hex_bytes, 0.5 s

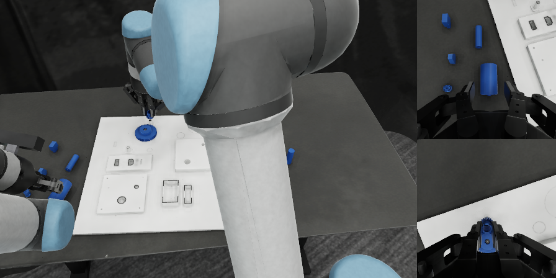R -165 653 713, -7 99 15, 95 11 -28, 14. L -369 651 452, 10 91 41, 98 0 -22, 44. Camera 726, 0 74 68, 100 0 0

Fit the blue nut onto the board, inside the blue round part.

80380B826800800800FFE8008008008008008007C5
